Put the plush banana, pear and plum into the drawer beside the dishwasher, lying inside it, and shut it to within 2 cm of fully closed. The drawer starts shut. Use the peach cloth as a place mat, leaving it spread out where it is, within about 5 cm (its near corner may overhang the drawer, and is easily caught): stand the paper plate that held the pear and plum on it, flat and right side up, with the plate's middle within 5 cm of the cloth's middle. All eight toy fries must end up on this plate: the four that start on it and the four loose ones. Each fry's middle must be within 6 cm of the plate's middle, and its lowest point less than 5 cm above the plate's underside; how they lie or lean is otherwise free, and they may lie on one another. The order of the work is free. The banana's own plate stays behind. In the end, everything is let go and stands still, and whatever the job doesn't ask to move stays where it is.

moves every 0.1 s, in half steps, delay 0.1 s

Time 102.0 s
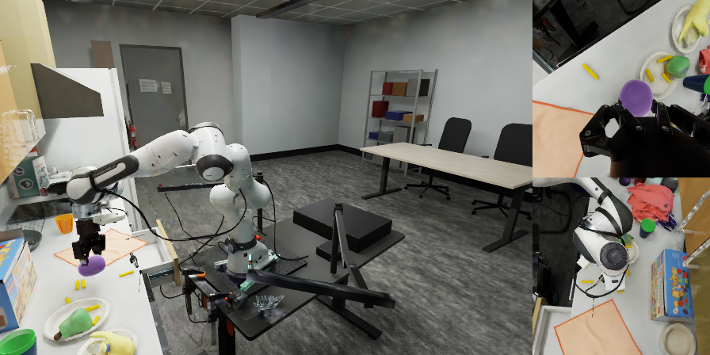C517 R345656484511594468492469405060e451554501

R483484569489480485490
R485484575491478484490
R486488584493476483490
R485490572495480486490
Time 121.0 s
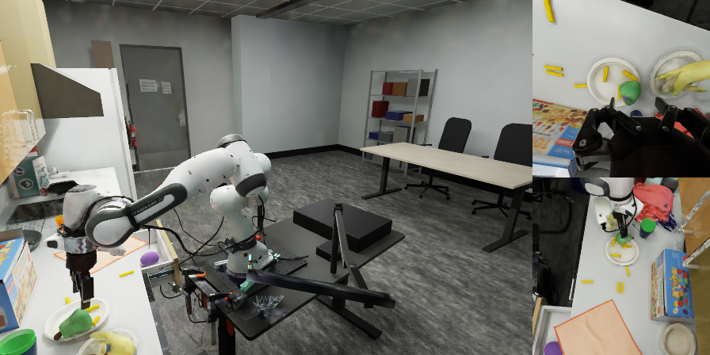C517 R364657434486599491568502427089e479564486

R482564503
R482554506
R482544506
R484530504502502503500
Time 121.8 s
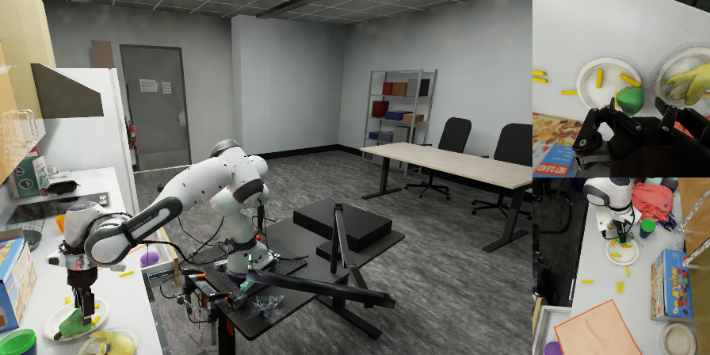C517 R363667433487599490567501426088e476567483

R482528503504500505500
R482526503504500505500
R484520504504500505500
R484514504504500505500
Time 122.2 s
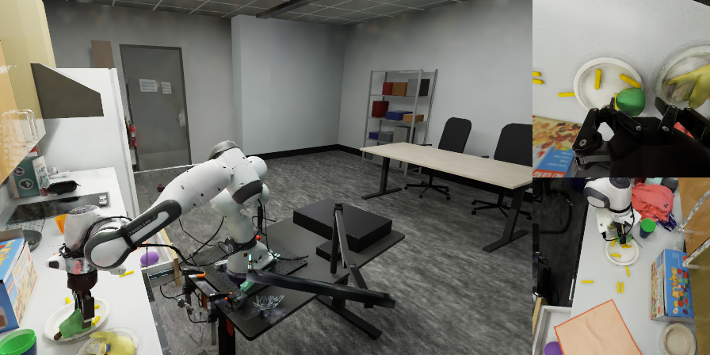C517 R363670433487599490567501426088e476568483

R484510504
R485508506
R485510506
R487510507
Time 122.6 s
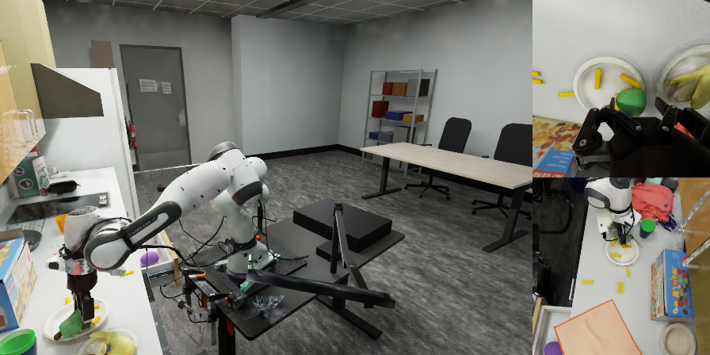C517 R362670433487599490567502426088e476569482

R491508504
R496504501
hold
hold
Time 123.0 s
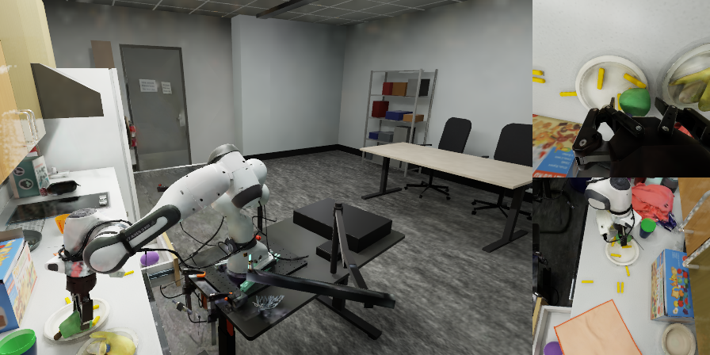C517 R360672433485599492567504426088e476571481

hold
hold
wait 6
R501498502500502500460
R501498502499502498460
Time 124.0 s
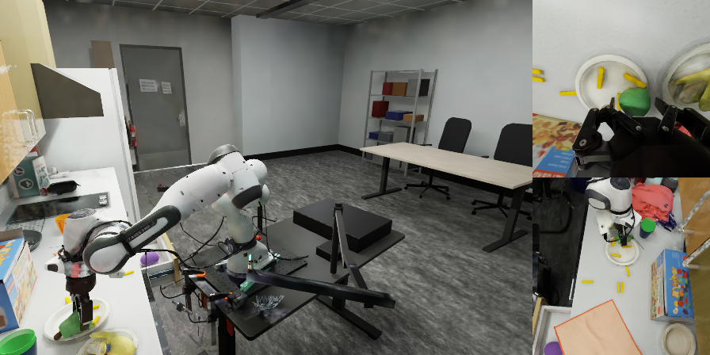C517 R360672433485599492567504426086e476571481

R501498502499502498460
R503498500500502500460
R503498500500500500460
R503500500500500500460
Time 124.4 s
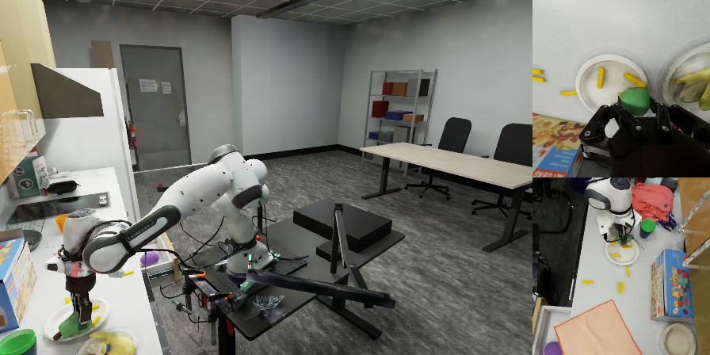C517 R360672433485598492567504426061e476571481

R503500500500500500460
R503500500500500500460
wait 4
R508476504
R512450506
R515422511
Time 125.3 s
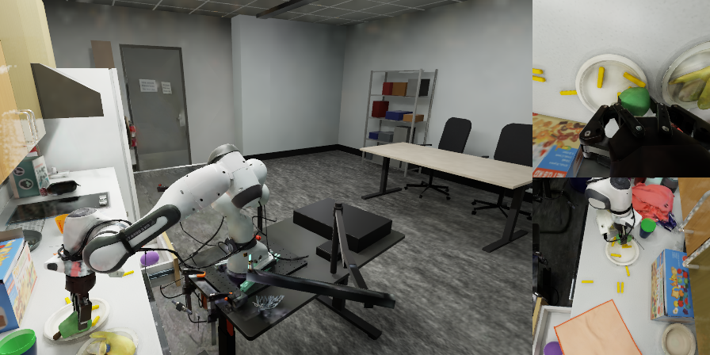C517 R360670433484598491567504426061e476570481

R522404516
R525412534503500493490
R523424550502500489490
R517454574502500486490
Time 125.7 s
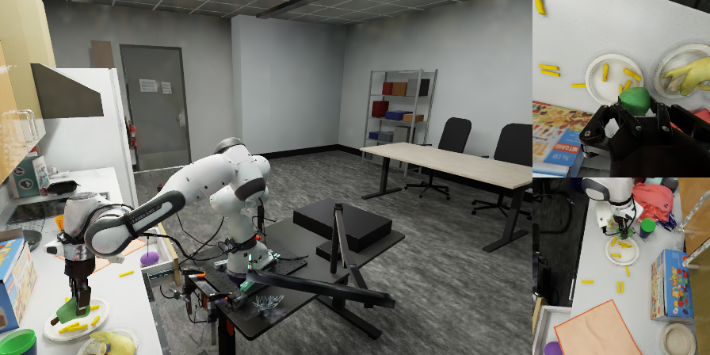C517 R361658434483598490567504426061e479565485

R509476592503500483490
R506490594503498483490
R505496595504496482490
R503496596503494483490
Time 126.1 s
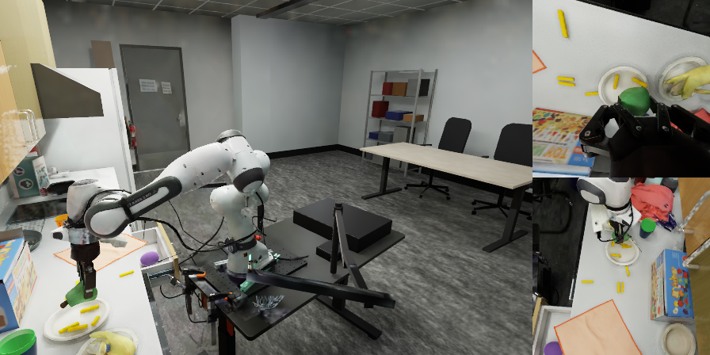C517 R361654447490599490565499424061e478560490

R499496597503494483490
R499494574502494486490
R498492576501494484490
R496490580501494484490
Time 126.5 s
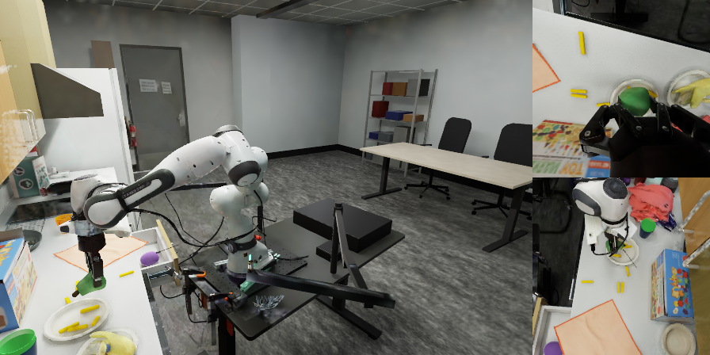C517 R361655461498600491564494424061e474555494

R494490591501496484490
R495490575501496487490
R496488577501496487490
R496488580501494484490
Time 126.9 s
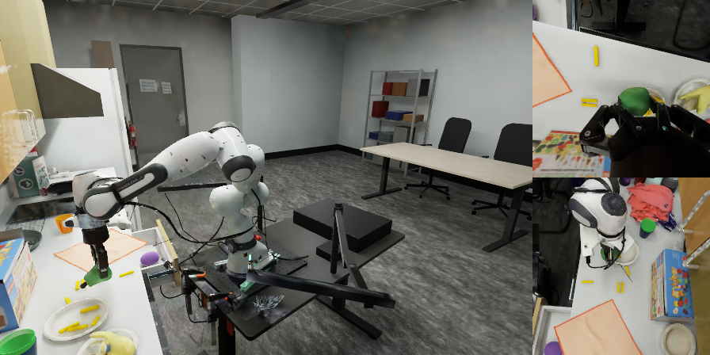C517 R360655473504599490564490423061e470553497

R494490591503494483490
R492488575502496486490
R492488577501496487490
R492488582499496486490
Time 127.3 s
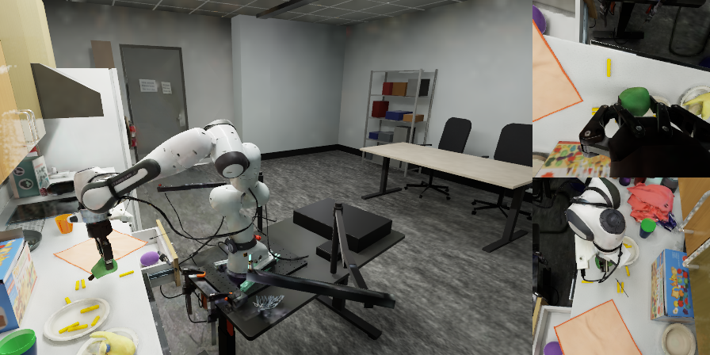C517 R359656483510599491563486423061e466551499

R492488592501496484490
R493488576501496487490
R492488577501496487490
R491488580501496484490
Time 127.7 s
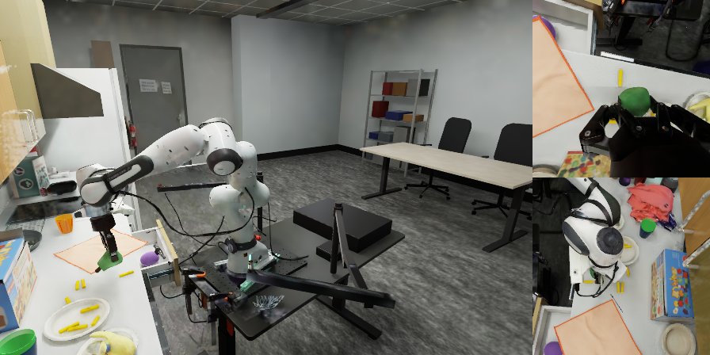C517 R358656497517598490561482423061e460550502

R491490590503496483490
R490488571502496486490
R487486574501496487490
R486484577502496486490
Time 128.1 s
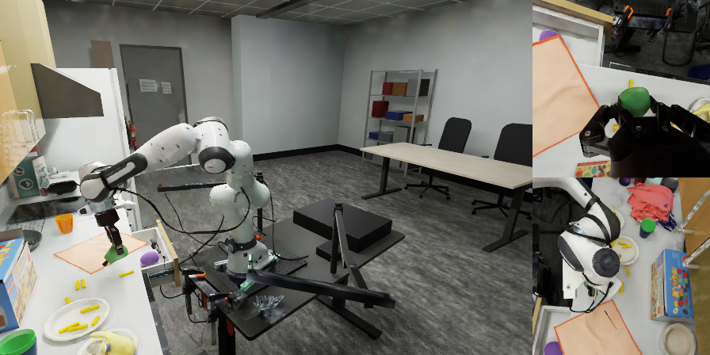C517 R358657508523597490560478423061e455549504

R486486587503496483490
R487484571502496486490
R485486575502496486490
R487486581502496486490
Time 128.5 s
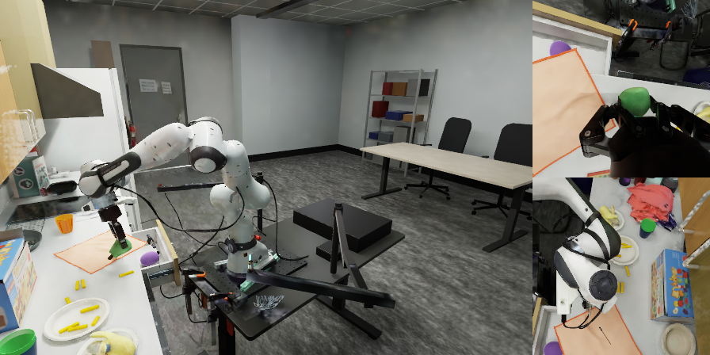C517 R357657519528595489558474423061e448550507

R487488591503496483490
R488488575502496486490
R487490581504496485490
R486492587506496484490
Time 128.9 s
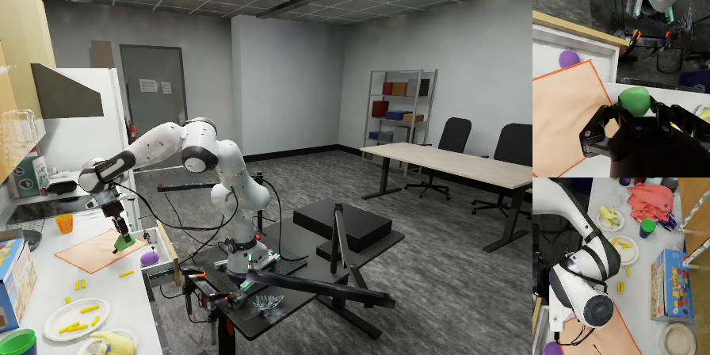C517 R356657530534593487557469424061e441551510

R487494598507496483490
R488496583508496484490
R489500587508496484490
R489502591510496483490
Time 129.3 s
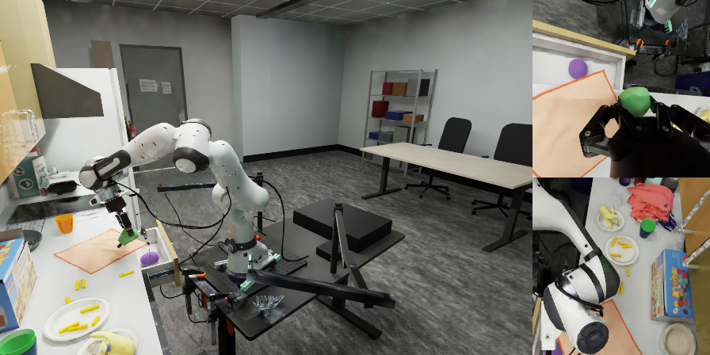C517 R355656542539591486554465424061e433553514

R489504601510496480490
R490502586510496483490
R490504589509496481490
R492506592509496481490
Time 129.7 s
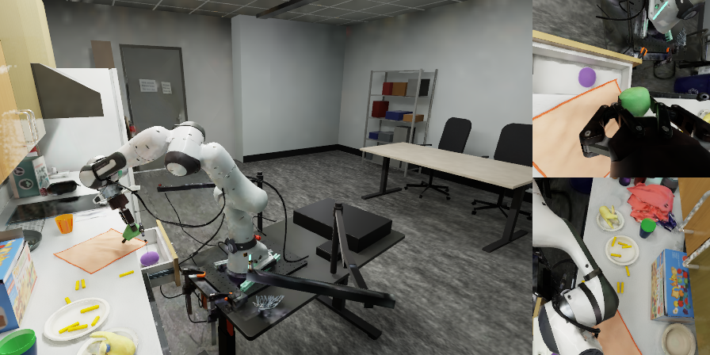C517 R354657554543589486552463423061e426556517

R492506602508496480490
R494506583507496483490
R494508588507496483490
R494510591508496480490
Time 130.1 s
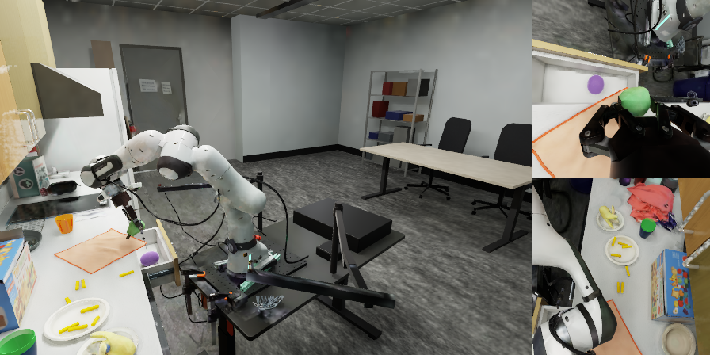C517 R353658566547587486550461423061e419560521

R495510590508496480490
R497516598508496480490
R499520604506496481490
R501518583507496483490
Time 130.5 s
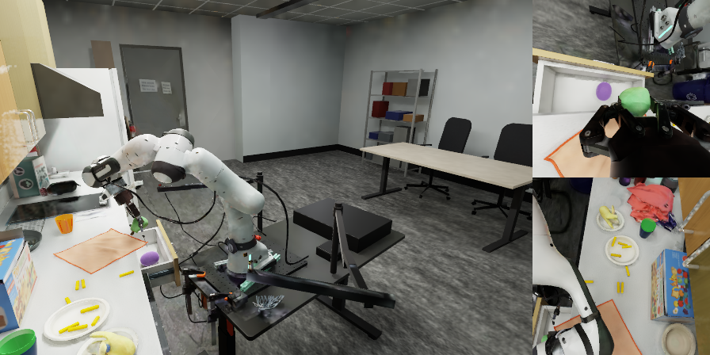C517 R352660578551585487548459423061e413565526

R502526582506498484490
R504532584507498485490
R504528566505498486490
R505544565504500492490
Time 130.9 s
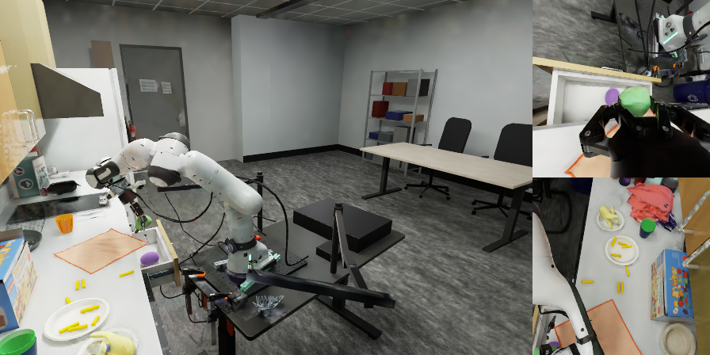C517 R352663587553584487547459422061e408569530

R503560562502502496490
R497558551
R493574545501504504490
R489588540500506510490
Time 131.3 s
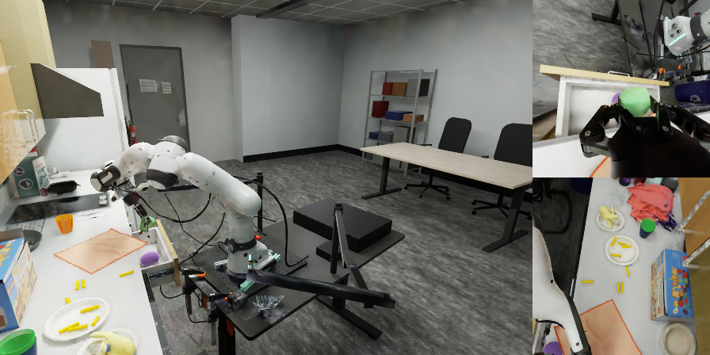C517 R353669595553584487546459421061e404573533

R491578531499506508490
R497582527497506510490
R495584524497506512490
R495584521496508515490
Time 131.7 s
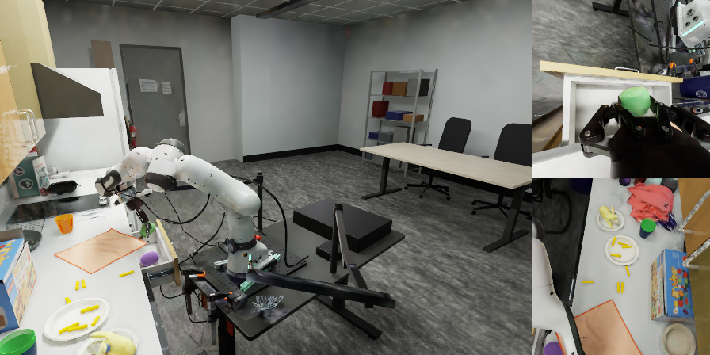C517 R351679598547587484546461420061e402576535

R497582517495508514490
R499576516495508514490
R499574513495506514490
R499572513497506512490
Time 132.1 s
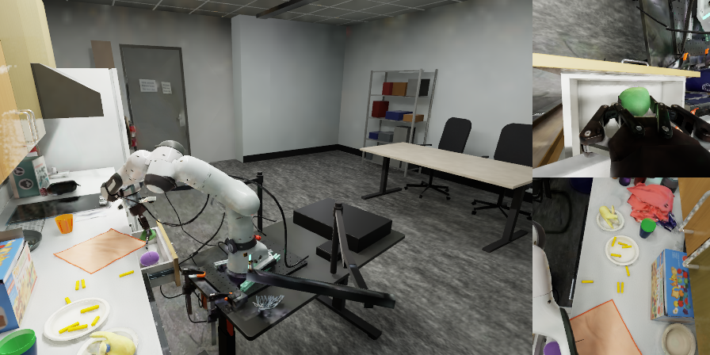C517 R349690599537591480546463419061e401578536

R498572511497506512490
R498572511497506512490
R500572510495506514490
R504556512497504510490
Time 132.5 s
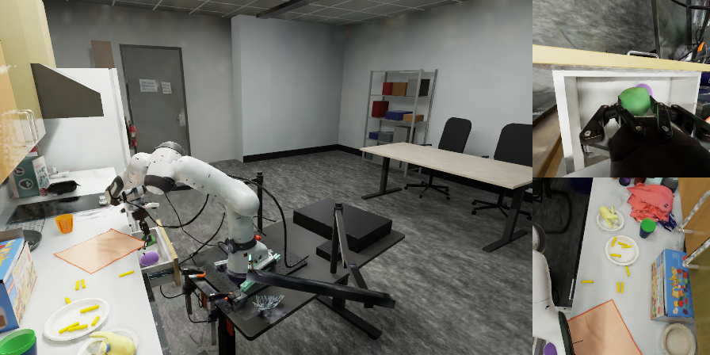C517 R348698599530593477545465418061e400579537

R505552514499504508490
R502548513499504508490
R503548510497504507490
R504542512496502505490
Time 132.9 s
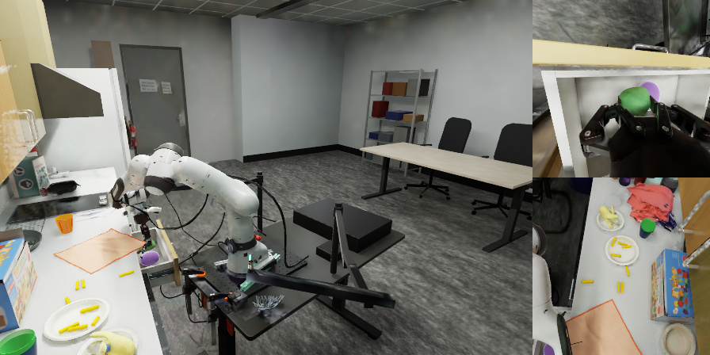C517 R347704599524594475545467417061e399580538

R505540514498502504490
R505538514499502506490
R505540514
R505540511498500504490
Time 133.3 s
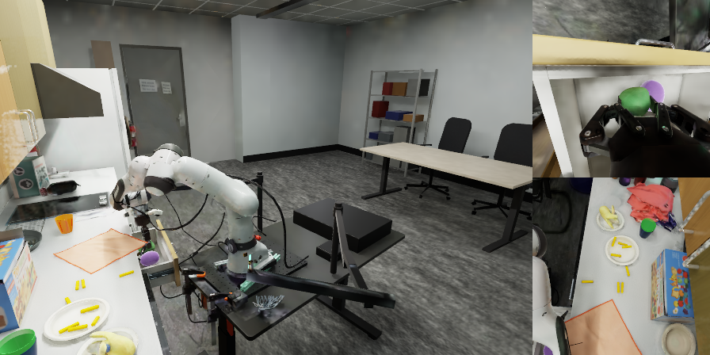C517 R347706599521594474545467417061e399581538

R505540511498500504490
R507536513
R509530516
R509524516
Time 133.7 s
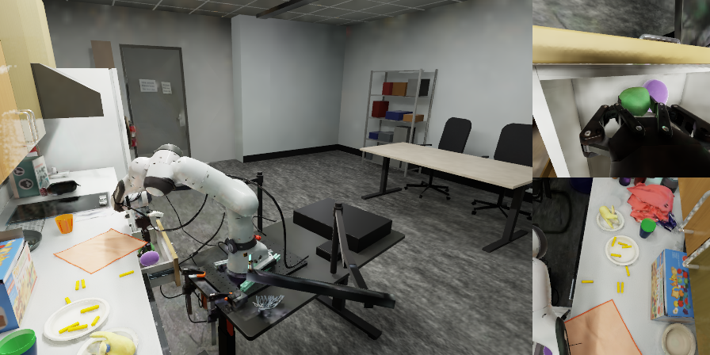C517 R346709598519594473545467417061e399582539

R509522516
R507520513
R504514509
R501508504
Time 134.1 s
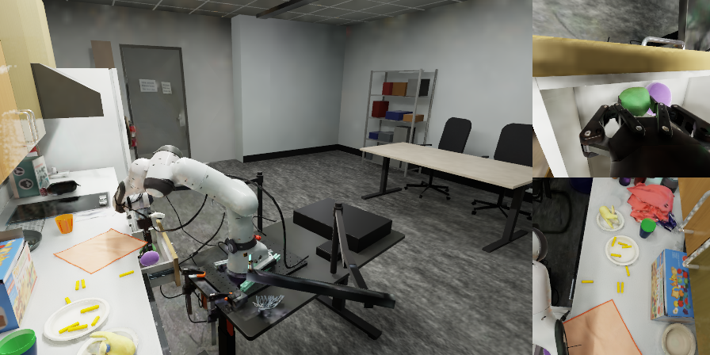C517 R347711600519594473545467417061e398583539

R496502501
R493498500
R493496500
R497496500
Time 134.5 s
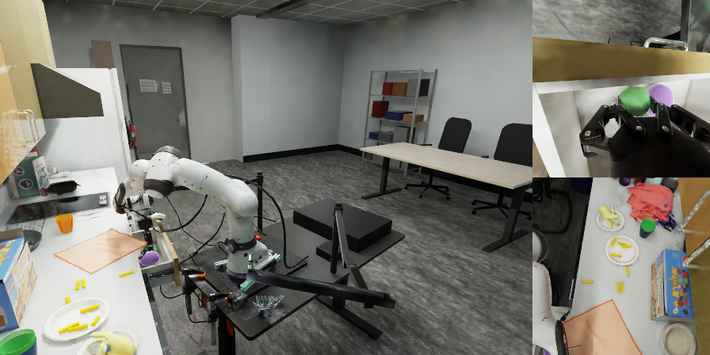C517 R347712600519594473546467417061e398584539

hold
hold
hold
R503498500500502500514
R502498499500502500514
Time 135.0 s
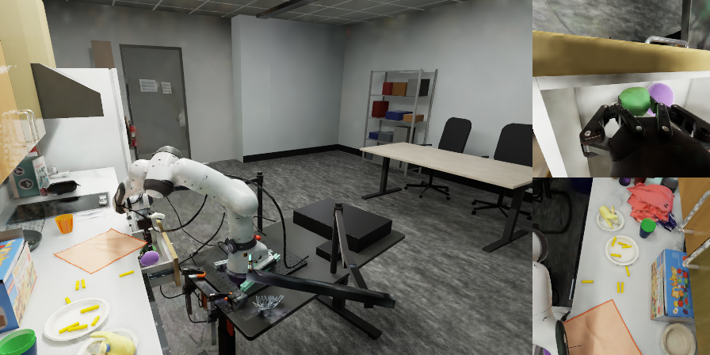C517 R347712600519594473546467417061e398584539

R502498499500502500514
R502498499500502500508
hold
hold
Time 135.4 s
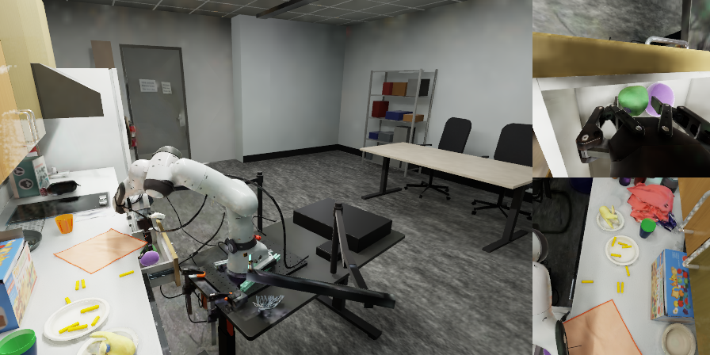C517 R347712600519594473546467417075e398584539

hold
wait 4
R500484503
R495466506
R494452505502500499500
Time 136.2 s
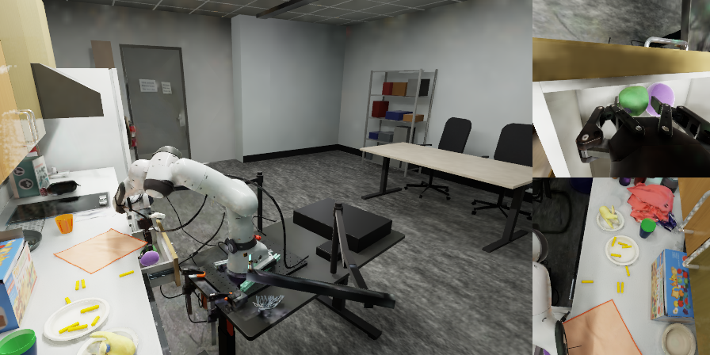C517 R347711602519595474545468416074e398583539

R492440499
R500438480506496495500
R511442465513496493500
R524440451519494486500
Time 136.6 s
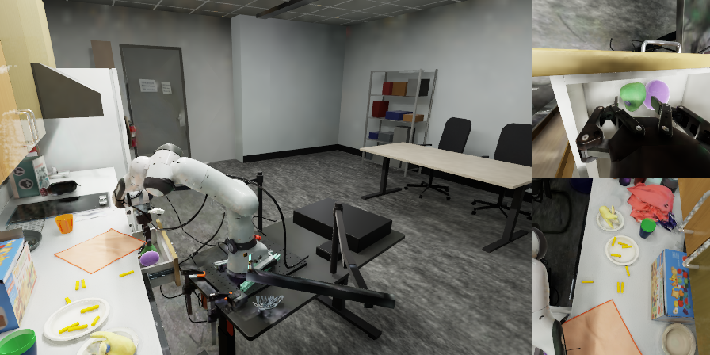C517 R345705602517595475544470416074e399581537

R535438443522494482500
R539428448524492478500
R539418455524490475500
R539410462521492475500
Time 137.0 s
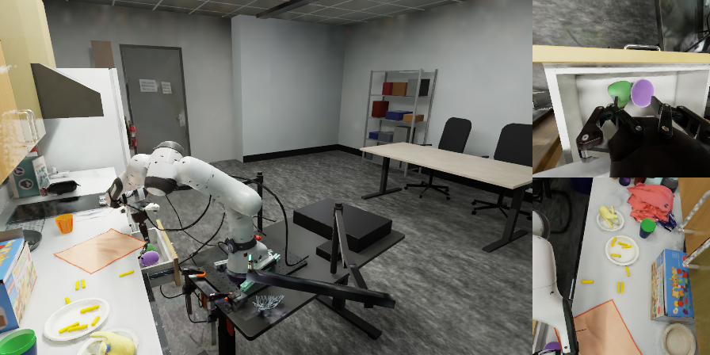C517 R348695594527596487544476414074e405576526

R538406468520492473500
R537408469518494474500
R535410470517494476500
R534420458515496479500
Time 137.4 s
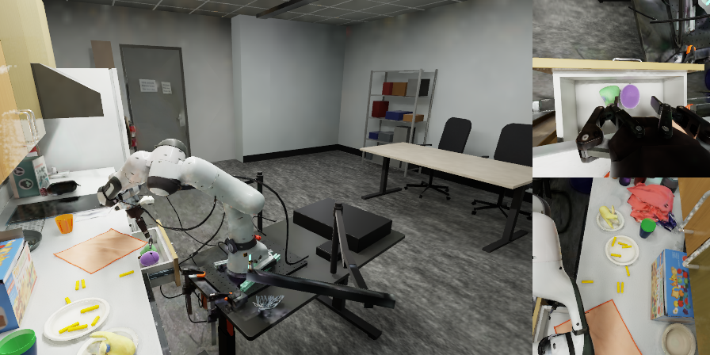C517 R352684590537593496544479413074e409573519

R533430447513500483500
R534440434509504489500
R536448427507506493500
R540454419506508495500
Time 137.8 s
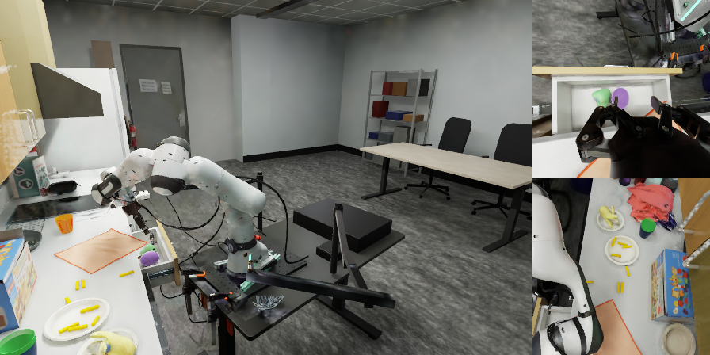C517 R355675582543590500542480411074e415570513

R542458415505508496500
R536466437503506498500
R536468434503506500500
R537468431503508500500
